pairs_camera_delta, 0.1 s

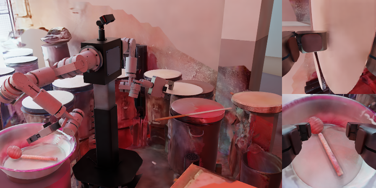R -642 265 1647, -71 36 61, 54 -28 80, 101. L 272 -25 2250, 68 14 72, -29 95 9, 0. Camera 1569, 0 -94 -34

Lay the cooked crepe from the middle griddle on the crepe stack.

R: grip=-1 | L: position x=+3 y=-10 z=-6 rotation rx=+0.3 ry=+1.1 rz=-0.3
